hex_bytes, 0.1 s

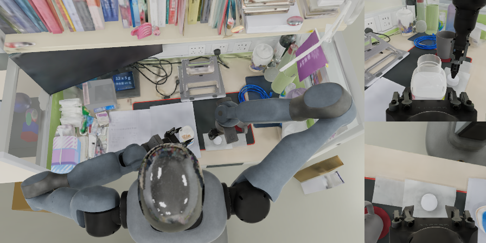R 160 1240 373, 0 100 0, -97 0 -25, 64. L 19 1198 378, 70 53 48, 57 0 -82, 57. Camera 1299, -1 94 34, 100 1 0

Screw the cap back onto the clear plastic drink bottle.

7F980087A7FD7F680770D800800800800800800D5D
